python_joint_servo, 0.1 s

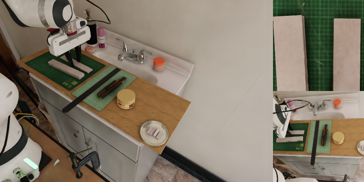R joints 9 3 12 -148 -8 153 -14, 418 163 30, 1 0 -100, 100 -3 1, 29. Camera -36 -420 533, 63 34 -70, 53 -85 7
arm.servo_j([0.161, 0.060, 0.213, -2.579, -0.131, 2.667, -0.247])
arm.gripper.move(0.029)

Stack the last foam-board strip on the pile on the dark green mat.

arm.servo_j([0.159, 0.005, 0.222, -2.586, -0.096, 2.620, -0.276])
arm.gripper.move(0.022)
